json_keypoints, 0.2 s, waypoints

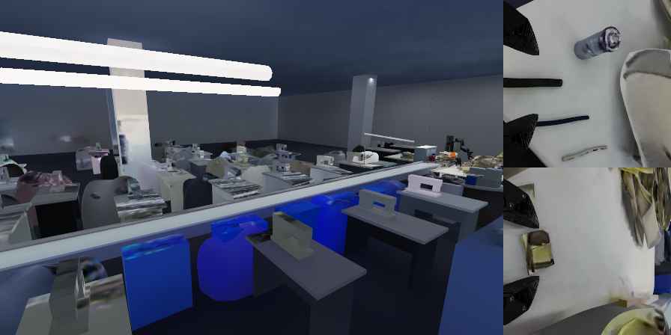R 545 -521 8, 46 -76 -45, -85 -52 0, 65. L 173 455 72, 58 -21 -78, -34 -94 0, 78. Camera 5517 -7418 1355, -95 23 -21, 23 97 0
{"right": {"points": [488.8, -429.3, 61.8, 580.8, -498.6, 7.6, 508.2, -542.9, 7.6]}, "left": {"points": [102.6, 480.2, 166.3, 156.1, 408.6, 72.5, 189.5, 500.6, 72.3]}}

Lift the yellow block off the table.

{"right": {"points": [489.0, -429.2, 61.7, 577.4, -500.9, 7.6, 511.5, -540.8, 7.5]}, "left": {"points": [102.8, 480.4, 166.5, 156.1, 408.5, 72.7, 189.7, 500.9, 72.5]}}
